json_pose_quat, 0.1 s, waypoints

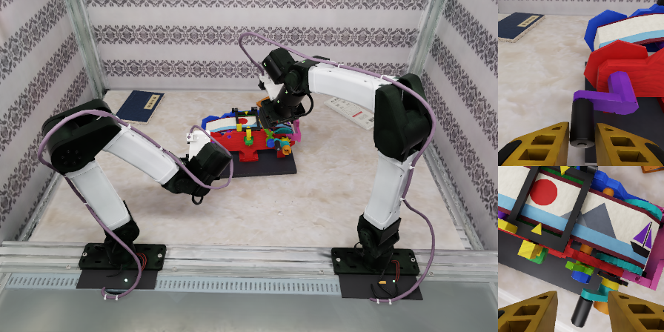R 326 -64 174, 44 23 -87, 46 -89 0, 34. L 267 138 90, 92 11 -37, 11 -99 -3, 16. Camera -534 -14 820, 73 2 -69, 2 -100 0
{"right": {"position": [0.326, -0.064, 0.174], "rotation": [0.060, -0.939, -0.231, -0.249], "gripper": 0.034}, "left": {"position": [0.267, 0.138, 0.090], "rotation": [0.043, -0.827, -0.038, -0.560], "gripper": 0.016}}

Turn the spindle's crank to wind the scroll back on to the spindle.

{"right": {"position": [0.325, -0.063, 0.174], "rotation": [0.062, -0.938, -0.235, -0.246]}, "left": {"position": [0.261, 0.142, 0.059], "rotation": [0.040, -0.840, -0.005, -0.541], "gripper": 0.010}}
